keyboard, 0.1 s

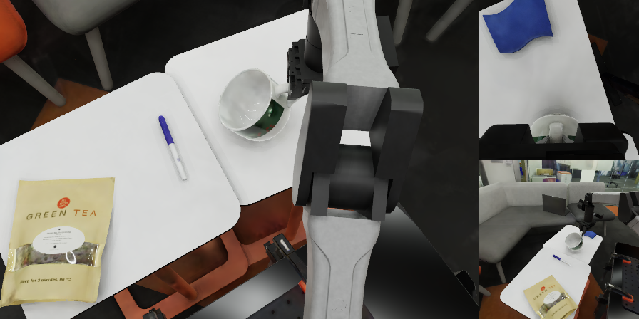R 93 634 379, 8 100 -3, 2 -3 -100, 16. Camera 750, 1 93 37, 100 -1 0

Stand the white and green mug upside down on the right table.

> a7 r7 s3 j3 x4
